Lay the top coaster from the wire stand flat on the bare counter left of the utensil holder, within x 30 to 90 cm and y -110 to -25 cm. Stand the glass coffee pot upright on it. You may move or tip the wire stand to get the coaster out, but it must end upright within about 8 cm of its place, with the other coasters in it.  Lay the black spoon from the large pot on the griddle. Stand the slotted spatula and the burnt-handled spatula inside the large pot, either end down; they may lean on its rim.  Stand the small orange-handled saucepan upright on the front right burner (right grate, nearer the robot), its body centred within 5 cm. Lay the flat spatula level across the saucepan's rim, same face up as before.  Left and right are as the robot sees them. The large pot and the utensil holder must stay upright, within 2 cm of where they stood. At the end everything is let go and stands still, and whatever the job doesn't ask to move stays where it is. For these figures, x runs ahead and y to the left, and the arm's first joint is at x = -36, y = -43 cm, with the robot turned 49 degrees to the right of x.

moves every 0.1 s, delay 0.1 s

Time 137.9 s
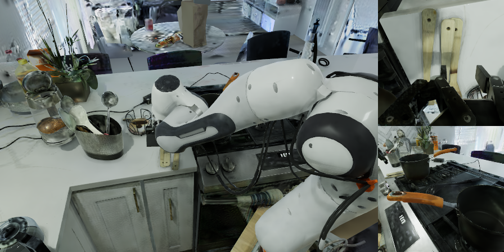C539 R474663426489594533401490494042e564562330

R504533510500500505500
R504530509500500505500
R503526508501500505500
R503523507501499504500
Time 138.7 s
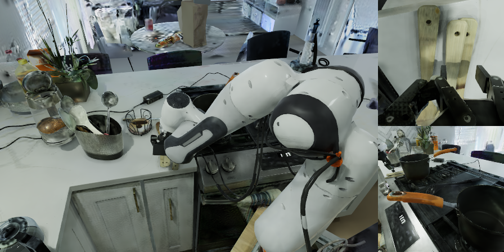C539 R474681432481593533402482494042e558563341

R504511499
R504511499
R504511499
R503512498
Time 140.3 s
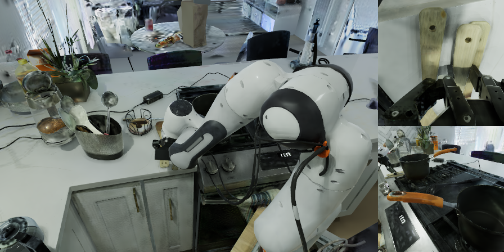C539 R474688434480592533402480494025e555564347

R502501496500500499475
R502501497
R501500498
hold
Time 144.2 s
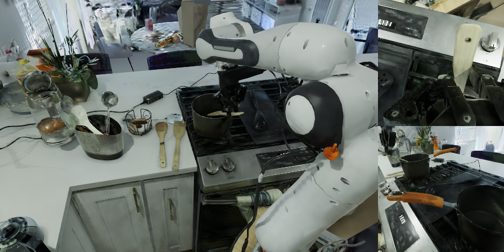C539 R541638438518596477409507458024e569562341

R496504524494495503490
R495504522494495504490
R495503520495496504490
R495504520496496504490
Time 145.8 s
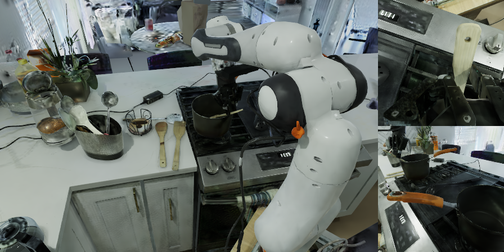C539 R541642446521592466413501450024e560565356

R497499502
R498499499
R499499498
R500499498
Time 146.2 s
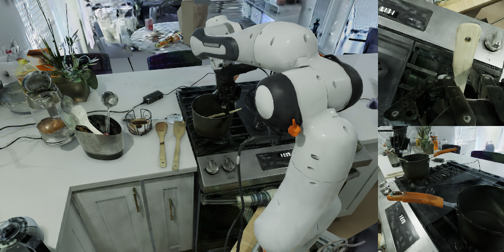C539 R540642447520592466414500449024e560566358

R501499498
R501499498
R501499499
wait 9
R500501499
R500501499500500500517
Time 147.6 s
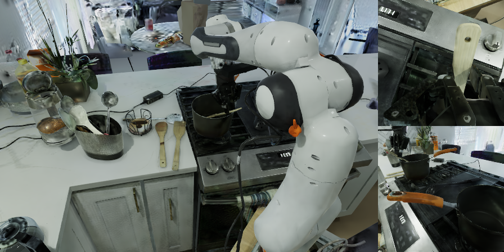C539 R540642447520592466414500449024e560566358

R500501499500500500517
R500501499500500500517
R500501499500500500511
R500501499
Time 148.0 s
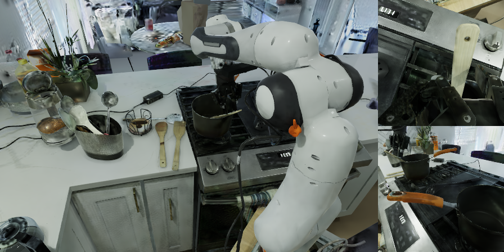C539 R540642447520592466414500449040e560566358

R500501499
R500501499
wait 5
R497489505
R495477510
R483475508504502501500
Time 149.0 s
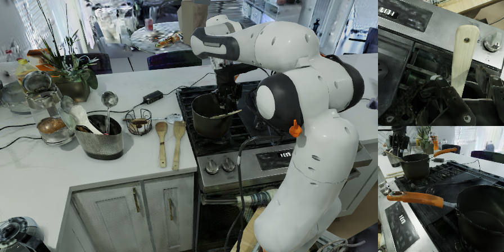C539 R540642447520592466414500449041e560566357

R472478506507504502500
R462490500509505503500
R456499495511506504500
R453508493513507504500
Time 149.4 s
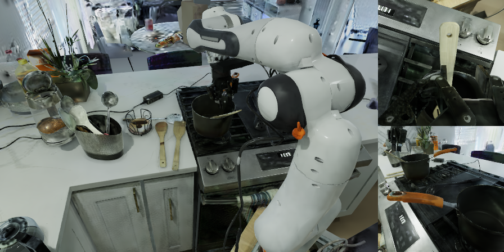C539 R533636447518594471412502452041e560565355

R454513490514507505500
R456516488514507505500
R457517487514508506500
R459519486514508506500
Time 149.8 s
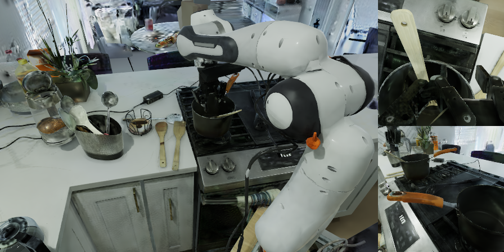C539 R521638445514597481409504458041e561564350

R459520486514508506500
R460521485514507506500
R461521486514507506500
R462522486514507505500
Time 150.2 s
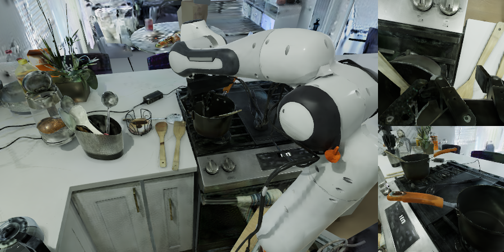C539 R509643440508599493406505466041e564562342

R464522487513507505500
R465523488513506504500
R466524490514506503500
R467525491514506503500
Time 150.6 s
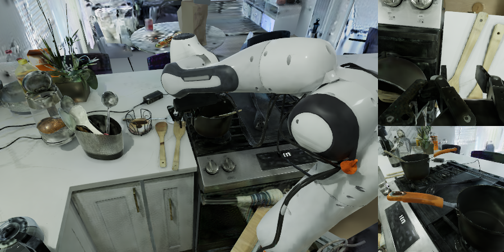C539 R496649435502600504404503474041e566562337

R467526491513505503500
R467526492513505503500
R468525493512505503500
R478518496509503503500
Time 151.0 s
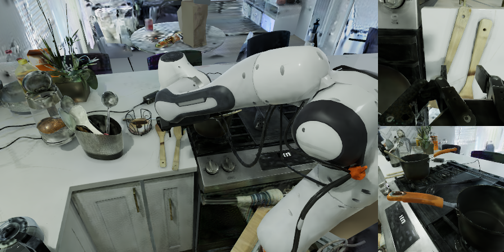C539 R485658430499598518402503481041e565562335

R479517498508503502500
R481516501508503502500
R481515501507503502500
R482515501506501502500
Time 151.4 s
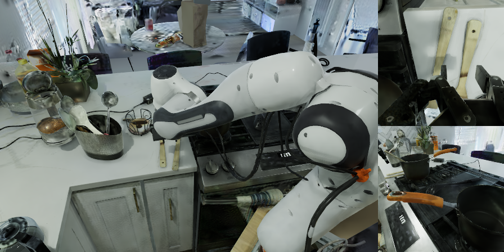C539 R479663427498597526401502486041e564562334

R484514503505501501500
R486512504504501501500
R486510505504501501500
R487510505503500501500
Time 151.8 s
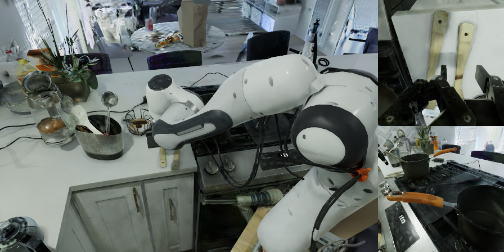C539 R476666425497595530401501488041e563562334

R487509505503500501500
R488510505
R489509506503500501500
R491507506
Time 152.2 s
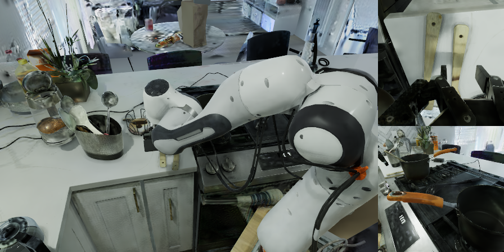C539 R473668425497595532401500490041e562562335

R493506507
R494504507
R495503508
R495503508
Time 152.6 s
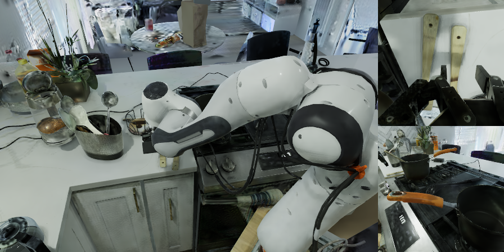C539 R472669424497594533400500490041e562562335

R495503508
R496503507
R497502506
R498500505
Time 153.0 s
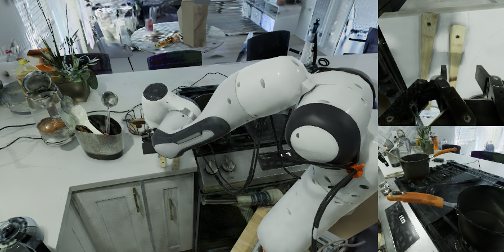C539 R472669425496594534401500489041e561562336

R498499504
R499498503
R499498501
hold
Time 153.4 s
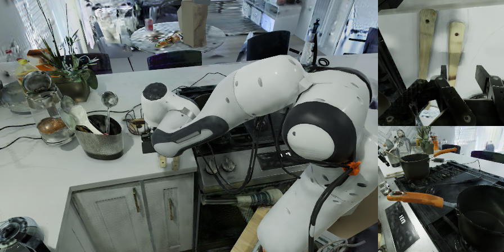C539 R471670426496594534401499489041e560562337

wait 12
R501510504
R501519509
R500529514500499499500
R498534518
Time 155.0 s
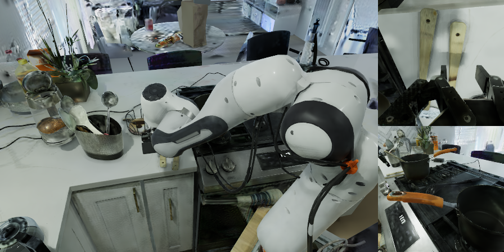C539 R471671427497594534401501489041e559563338

R496528517
R494525516
R493520514500500503500
R493513512501500504500
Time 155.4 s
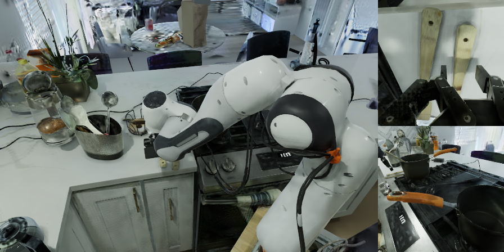C539 R472679429499594533401503488041e556563343

R494512511501500504500
R494512510501500503500
R495512509501500503500
R495512508501501503500
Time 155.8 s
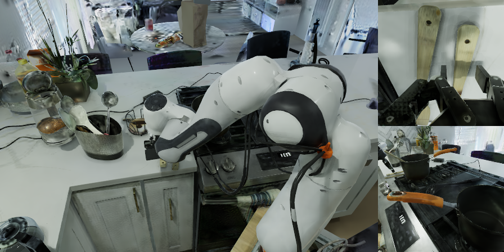C539 R472684431498594533401503487041e553564346

R495511508501501503500
R495510507501501503500
R494510507501500503500
R494510507501500503500
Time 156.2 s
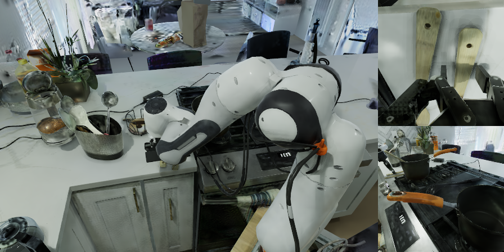C539 R472687431498594533401503487041e552565348

R495508507501501503500
R495505507501501503500
R495502507502501503500
R495501507502500504500
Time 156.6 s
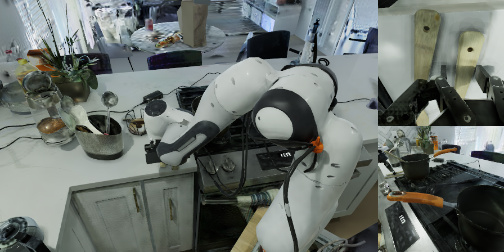C539 R472689432499594533401503487041e551565350

R495501506501500504460
R496501505501501503460
R498502504501501502461
R498501502500500502471
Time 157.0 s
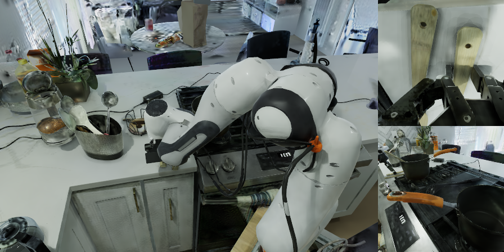C539 R471689433497594534401501487026e551565350

R499502501500500501476
R500502500500500500476
R500502499500500500476
R500502499
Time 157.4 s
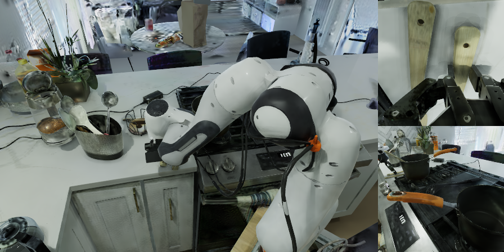C539 R470688434496594534401500488024e551565350

R500502499
R500502499
R500502499
R500502499
R500502499
R500502499
R500502499
R500502499
R500502498
R500502498
R500502499
R500491498
R500480498
R503467498
R505455497
R516438495498501499490
R526427491497502498490
